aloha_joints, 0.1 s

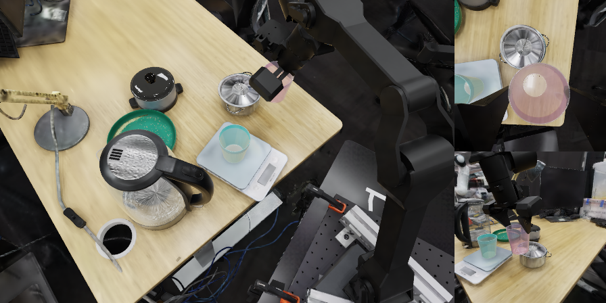R joints -20 118 113 -64 -3 -28, 451 -157 181, 34 -8 -94, 13 -98 12, 71. Camera 169 228 698, 35 -29 -89, -64 -77 0
[-0.352, 2.067, 1.965, -1.117, -0.049, -0.491, 0.82]

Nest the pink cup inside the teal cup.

[-0.296, 1.962, 1.974, -1.211, -0.016, -0.578, 0.75]
